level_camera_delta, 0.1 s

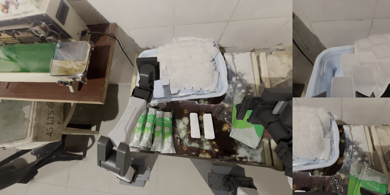R 303 547 84, 7 67 74, 100 -1 -8, 74. L -95 650 325, -1 47 88, 100 6 -2, 56. Camera 764, -17 95 25, 98 18 0

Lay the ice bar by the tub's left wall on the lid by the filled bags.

R500500500 L500500500500500500457
